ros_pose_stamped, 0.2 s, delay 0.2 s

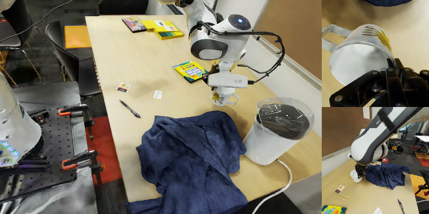R 748 45 123, 24 19 -95, -88 45 -13, 7. Camera 222 -447 653, 34 60 -72, 92 -37 13
pose: {position: {x: 0.7479, y: 0.0449, z: 0.1226}, orientation: {x: -0.523, y: 0.838, z: 0.019, w: 0.156}}
gripper: {position: 0.0070}

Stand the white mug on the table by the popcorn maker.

pose: {position: {x: 0.7736, y: 0.0188, z: 0.0874}, orientation: {x: -0.503, y: 0.851, z: 0.021, w: 0.149}}
gripper: {position: 0.0000}
